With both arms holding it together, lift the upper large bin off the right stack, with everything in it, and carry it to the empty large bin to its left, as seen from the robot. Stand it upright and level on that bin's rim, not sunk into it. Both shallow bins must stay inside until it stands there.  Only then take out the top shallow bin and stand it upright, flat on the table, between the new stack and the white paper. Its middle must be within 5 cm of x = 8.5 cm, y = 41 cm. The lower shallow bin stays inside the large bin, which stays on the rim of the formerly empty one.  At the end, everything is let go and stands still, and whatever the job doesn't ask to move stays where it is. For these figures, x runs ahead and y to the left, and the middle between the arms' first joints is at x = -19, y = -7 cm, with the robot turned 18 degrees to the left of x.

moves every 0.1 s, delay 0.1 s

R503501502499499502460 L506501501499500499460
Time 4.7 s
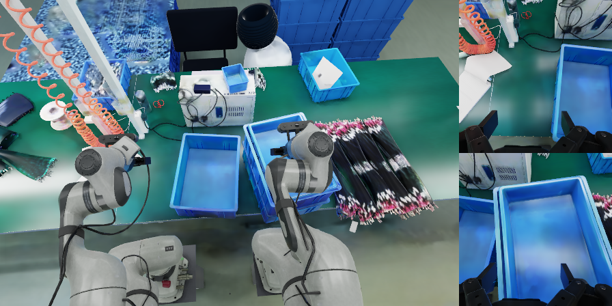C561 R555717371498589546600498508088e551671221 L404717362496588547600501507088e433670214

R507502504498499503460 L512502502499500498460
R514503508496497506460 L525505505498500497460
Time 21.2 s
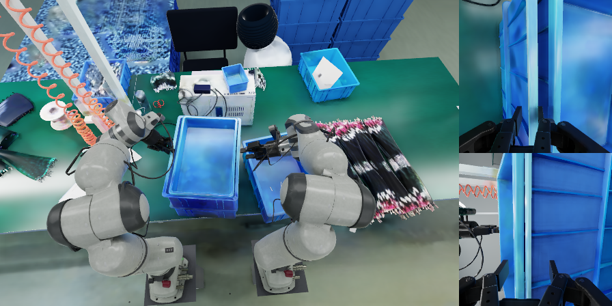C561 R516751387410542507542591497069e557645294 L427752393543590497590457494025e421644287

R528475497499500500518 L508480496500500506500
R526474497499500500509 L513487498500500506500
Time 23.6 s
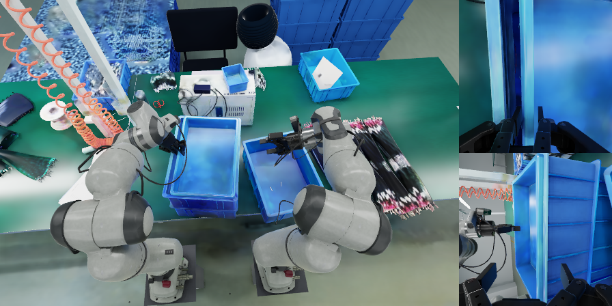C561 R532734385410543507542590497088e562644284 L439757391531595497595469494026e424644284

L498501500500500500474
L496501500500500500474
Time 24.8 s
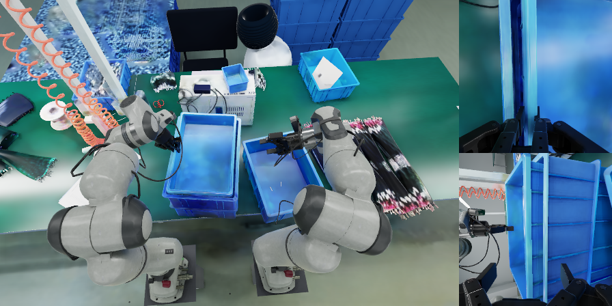C561 R532734385410543507542590497088e562644284 L435747391531595498595469494017e424643280

L495468500
L495469500
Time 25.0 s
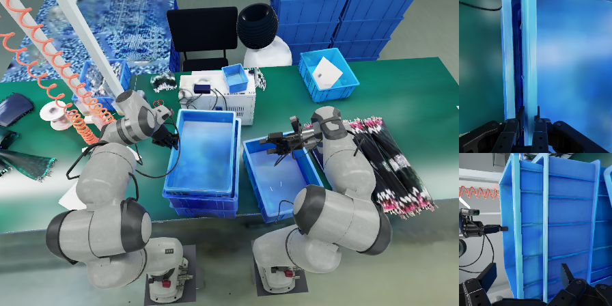C561 R532734385410543507542590497088e562644284 L434740391531595498595469494017e424643278

L497474501
L498477500
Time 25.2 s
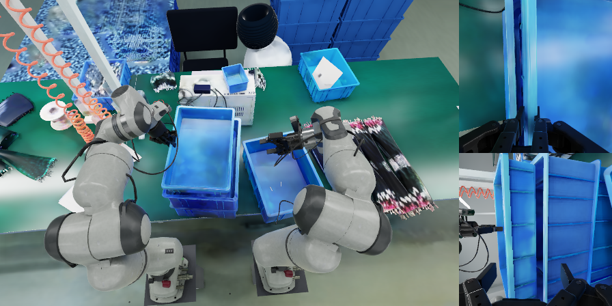C561 R532734385410543507542590497088e562644284 L433735392531595498595469494017e424643277

L499485500
L499489500
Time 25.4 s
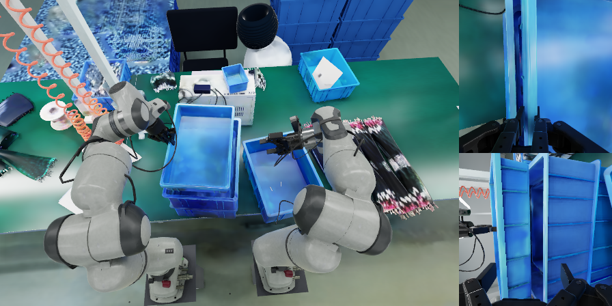C561 R532734385410543507542590497088e562644284 L433732392531595497595469494017e424643277

L500494500
L500496500
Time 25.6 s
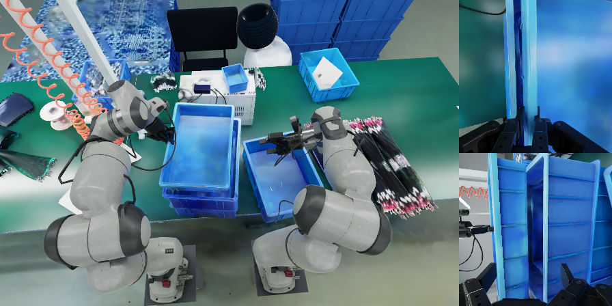C561 R532734385410543507542590497088e562644284 L433731392531595497595469494017e424643277

L500497500
L501497500
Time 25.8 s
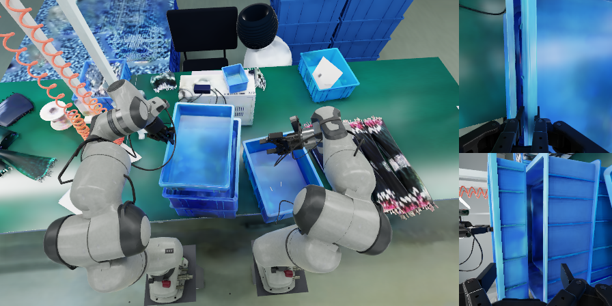C561 R532734385410543507542590497088e562644284 L433731392531595497595469494017e424643277

L501497500
hold
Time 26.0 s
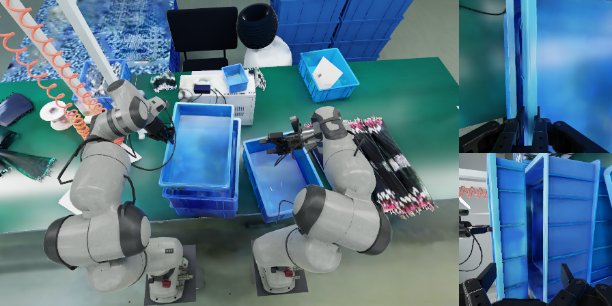C561 R532734385410543507542590497088e562644284 L433731392531595497595469494017e424643276

hold
hold
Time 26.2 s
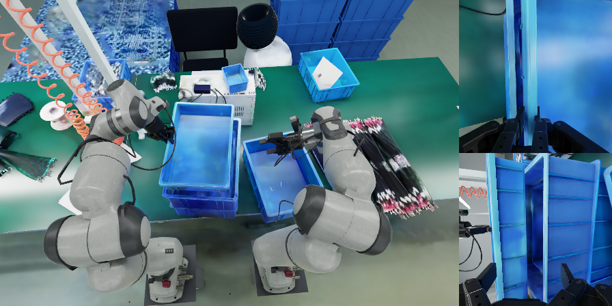C561 R532734385410543507542590497088e562644284 L433730392531595498595469494017e424643276

hold
L496500499
L492500498
L482500495
L475500493
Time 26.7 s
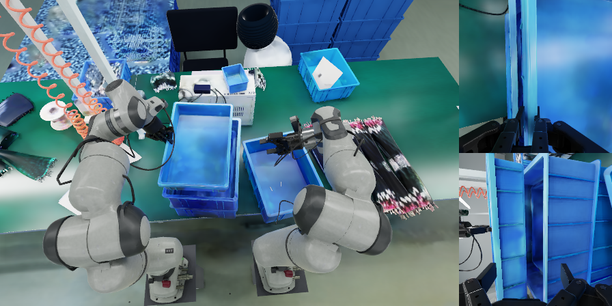C561 R532734385410543507542590497088e562644284 L430730391531595498595469494017e424643276

L468500491
L466501490
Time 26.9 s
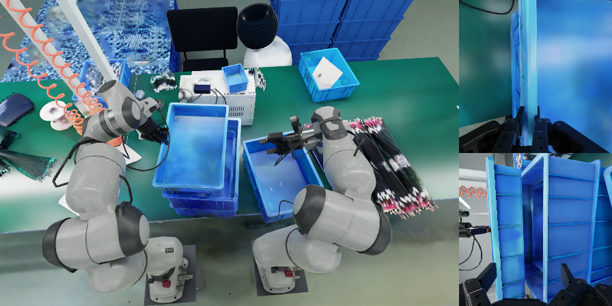C561 R532734385410543507542590497088e562644284 L423730390531595498595469495017e423643276

L475501492
L475500492
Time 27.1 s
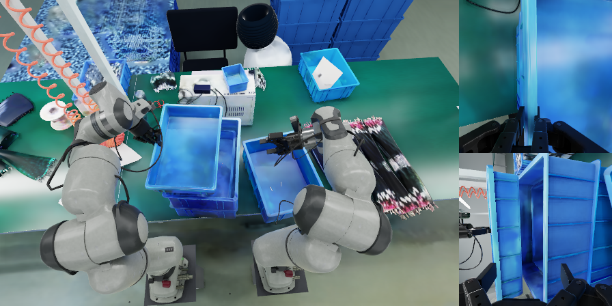C561 R532734385410543507542590497088e562644284 L416731388531595498595469495017e422643275

L472500492
L463500490
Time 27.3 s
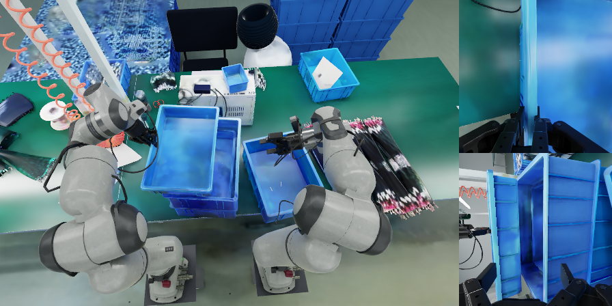C561 R532734385410543507542590497088e562644284 L411730387531595498595469494017e422643275

L475500493
L479501495
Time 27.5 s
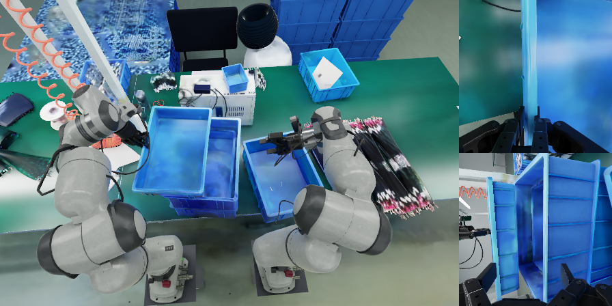C561 R532734385410543507542590497088e562644284 L404730385531595498595469495017e421643275

L474501494
L462501490
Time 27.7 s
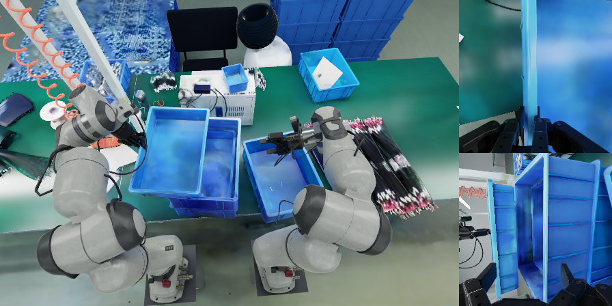C561 R532734385410543507542590497088e562644284 L400731384531595498595469494017e420643276

L474500492
L479500494
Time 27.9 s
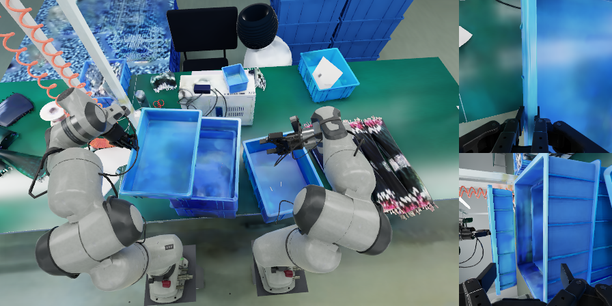C561 R532734385410543507542590497088e562644284 L393730382531595498595469495017e420643276

L474501494
L461501490500501499490
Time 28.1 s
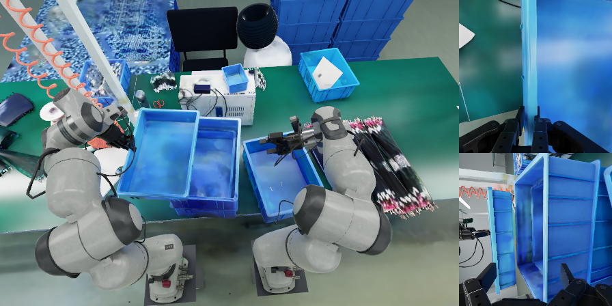C561 R532734385410543507542590497088e562644284 L388730382531595498595469494017e419643277

L474500493
L479500495
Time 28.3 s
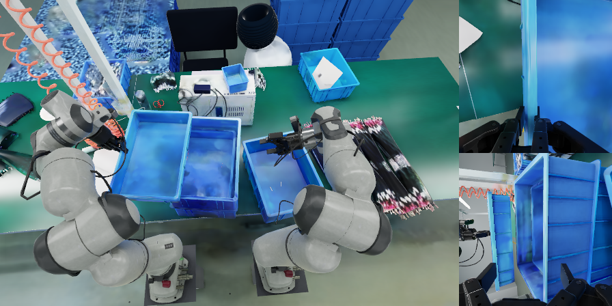C561 R532734385410543507542590497088e562644284 L381730380532595498594468494017e418644279

L475500494
L462501489
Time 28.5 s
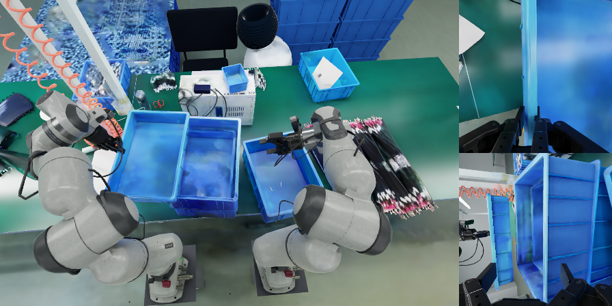C561 R532734385410543507542590497088e562644284 L377730379532595498595468494017e416644280

L473501492
L479503495
